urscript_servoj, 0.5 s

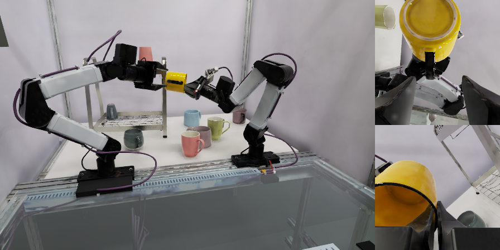R joints 35 72 21 74 -20 51, 241 -35 295, 51 77 38, 75 -19 -63, 3. L joints -60 38 50 -23 -15 -92, 149 64 351, 69 -70 -19, 11 -15 98, 58. Camera -824 188 469, 92 -22 -31, -23 -97 0
servoj([0.6165, 1.2540, 0.3687, 1.2867, -0.3422, 0.8951]) # right
rq_move(246) # right
servoj([-1.0517, 0.6631, 0.8647, -0.4005, -0.2552, -1.6009]) # left
rq_move(93) # left

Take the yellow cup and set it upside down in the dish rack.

servoj([0.6164, 1.2493, 0.3708, 1.2704, -0.3370, 0.8897]) # right
rq_move(255) # right
servoj([-1.1304, 0.7914, 0.7751, -0.1125, -0.3528, -1.5853]) # left
